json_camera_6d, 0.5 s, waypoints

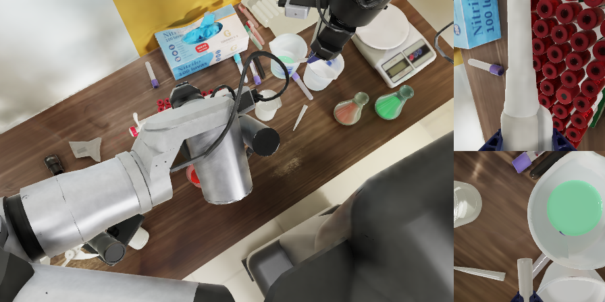R 181 -203 699, -27 28 92, 32 -88 36, 6. L -84 -81 650, -22 -29 93, 33 88 35, 33. Camera 759, 0 -26 -97
{"right": {"position": [0.181, -0.203, 0.699], "rotation": [-0.907, -0.393, -0.150, 0.319, -0.876, 0.362], "gripper": 0.006}, "left": {"position": [-0.084, -0.081, 0.650], "rotation": [0.920, -0.380, 0.096, 0.326, 0.878, 0.351], "gripper": 0.033}}

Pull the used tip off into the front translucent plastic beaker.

{"right": {"position": [0.228, -0.222, 0.705], "rotation": [-0.805, -0.573, 0.153, 0.593, -0.778, 0.208], "gripper": 0.000}, "left": {"position": [-0.084, -0.081, 0.650], "rotation": [0.920, -0.380, 0.095, 0.326, 0.878, 0.351], "gripper": 0.000}}
